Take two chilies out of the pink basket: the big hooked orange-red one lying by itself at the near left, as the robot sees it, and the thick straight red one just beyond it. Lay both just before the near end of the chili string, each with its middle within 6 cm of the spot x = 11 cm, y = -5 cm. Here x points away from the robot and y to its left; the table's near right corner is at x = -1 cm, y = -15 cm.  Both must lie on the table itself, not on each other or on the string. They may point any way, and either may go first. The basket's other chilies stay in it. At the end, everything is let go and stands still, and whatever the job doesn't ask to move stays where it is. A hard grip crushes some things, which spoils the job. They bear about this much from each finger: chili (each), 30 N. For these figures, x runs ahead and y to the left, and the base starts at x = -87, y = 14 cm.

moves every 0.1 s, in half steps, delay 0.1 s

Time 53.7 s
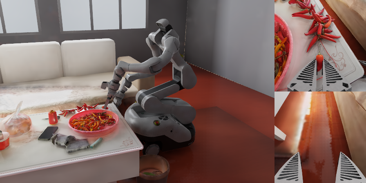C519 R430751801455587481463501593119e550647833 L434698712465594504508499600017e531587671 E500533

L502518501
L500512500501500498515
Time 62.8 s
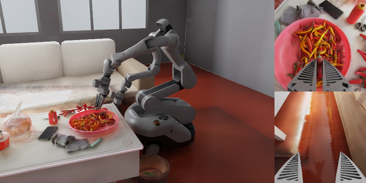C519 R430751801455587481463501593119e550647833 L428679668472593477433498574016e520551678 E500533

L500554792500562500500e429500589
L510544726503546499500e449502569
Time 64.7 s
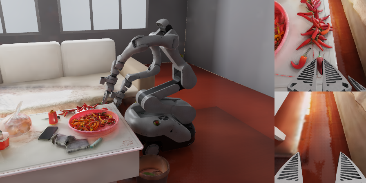C519 R430751801455587481463501593119e550647833 L430693727466594492471498596016e505553697 E500533

L500520496e491504518
L498514499
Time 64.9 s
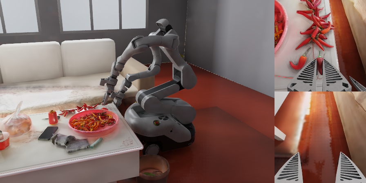C519 R430751801455587481463501593119e550647833 L430696726466594492471498596016e505554698 E500533

L494514498
L499518497
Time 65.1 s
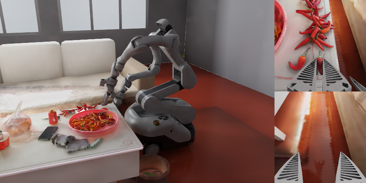C519 R430751801455587481463501593119e550647833 L430697726466594492471498596016e504555699 E500533

L501516498
L501514498
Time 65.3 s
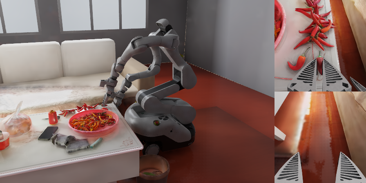C519 R430751801455587481463501593119e550647833 L430699726466594492471498596016e504556700 E500533

L501514498
L498508499498500499515
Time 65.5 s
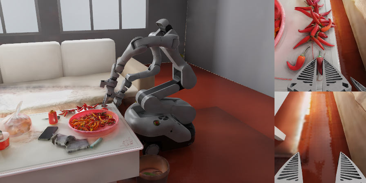C519 R430751801455587481463501593119e550647833 L430700726466594492471498596016e503557700 E500533

L498504499498500499515
L503502499498500499510
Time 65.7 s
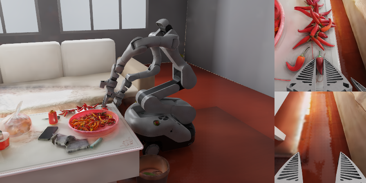C519 R430751801455587481463501593119e550647833 L429701726466594492471498596025e503557700 E500533

L505502498
L503502499
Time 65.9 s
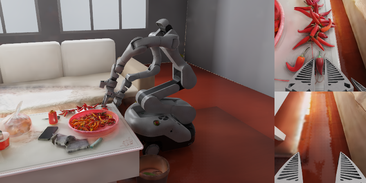C519 R430751801455587481463501593119e550647833 L429701726466594491471498596030e503557701 E500533

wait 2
L503468499
L503434499
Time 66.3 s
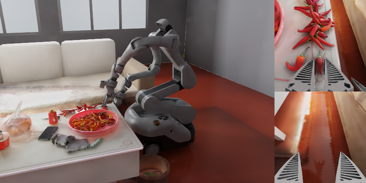C519 R430751801455587481463501593119e550647833 L430700726467594491471499596030e503556701 E500533

L511410506501500503517
L522408510501502503517
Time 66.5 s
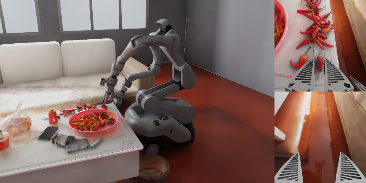C519 R430751801455587481463501593119e550647833 L431694727467594491471499596034e505552699 E500533

L535408515501500503534
L542408518499500502526
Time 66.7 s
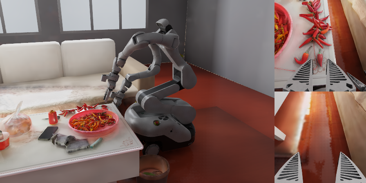C519 R430751801455587481463501593119e550647833 L435685728467594491471499596052e508545696 E500533

L526440512499500502514
L501474503e508476503
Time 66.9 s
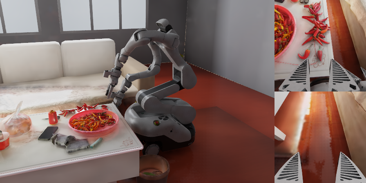C519 R430751801455587481463501593119e550647833 L439678729467594491471499596070e510540695 E500533

L494492500e502490507
L495496502
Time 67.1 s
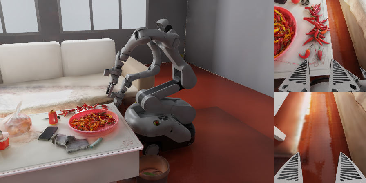C519 R430751801455587481463501593119e550647833 L440676729467594491471499596071e511538695 E500533

L495496502
L496496500
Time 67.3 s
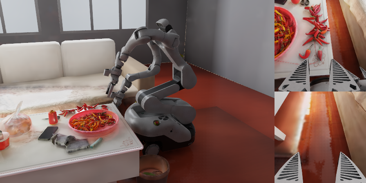C519 R430751801455587481463501593119e550647833 L440676729467594491471499596071e511538695 E500533

L497498501
hold
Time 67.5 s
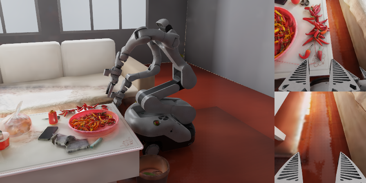C519 R430751801455587481463501593119e550647833 L439676730466594491471499596071e511538695 E500533

hold
hold
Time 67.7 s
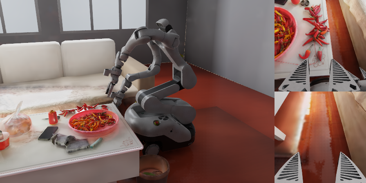C519 R430751801455587481463501593119e550647833 L439676730466594491471499596071e511538695 E500533

hold
hold
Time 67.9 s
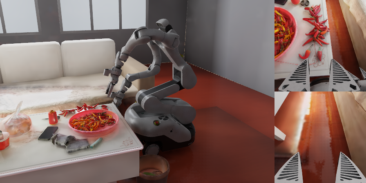C519 R430751801455587481463501593119e550647833 L439676730466594491471499596071e511538695 E500533

hold
hold
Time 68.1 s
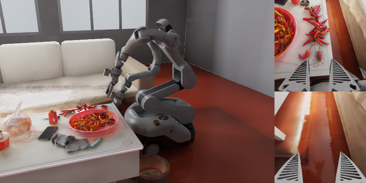C519 R430751801455587481463501593119e550647833 L439676730466594491471499596071e511538695 E500533

hold
hold
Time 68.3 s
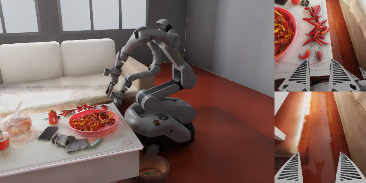C519 R430751801455587481463501593119e550647833 L439676730466594491471499596071e511538695 E500533

done
